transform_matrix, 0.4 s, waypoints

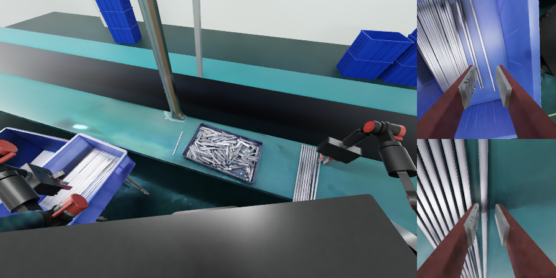R 407 -679 21, 0 0 -100, -58 -81 0, 21. L 378 644 67, 9 -8 -99, -66 -75 0, 25. Base. Head -6 54. Camera 106 -7 743, 58 -5 -81, -9 -100 0
right matrix: 0.812 -0.583 0.001 0.407 -0.583 -0.812 0.001 -0.679 0.001 -0.001 -1.000 0.021; gripper: 0.021
left matrix: 0.747 -0.658 0.091 0.378 -0.653 -0.753 -0.083 0.644 0.123 0.003 -0.992 0.067; gripper: 0.025
base: 0.000 0.000 0.000
head: -0.098 0.948

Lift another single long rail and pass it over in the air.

right matrix: 0.812 -0.584 0.003 0.408 -0.584 -0.812 0.000 -0.679 0.002 -0.002 -1.000 0.017; gripper: 0.020
left matrix: 0.748 -0.658 0.091 0.378 -0.653 -0.753 -0.083 0.644 0.123 0.002 -0.992 0.067; gripper: 0.026
head: -0.098 0.946
